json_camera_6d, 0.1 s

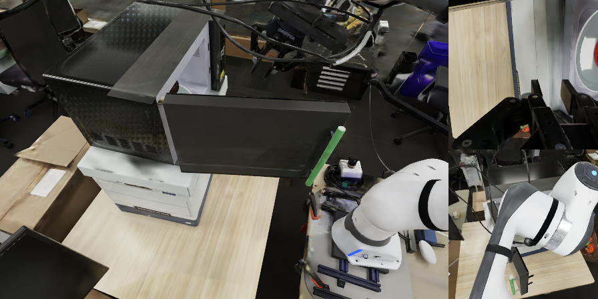R 85 -184 547, -41 53 74, -88 -46 -15, 27. Camera 863, 0 -61 -79
{"arm": {"position": [0.085, -0.184, 0.547], "rotation": [-0.257, 0.714, -0.651, -0.876, -0.456, -0.154], "gripper": 0.027}}

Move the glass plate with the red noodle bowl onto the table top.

{"arm": {"position": [0.038, -0.205, 0.612], "rotation": [-0.257, 0.713, -0.652, -0.766, -0.562, -0.313], "gripper": 0.027}}
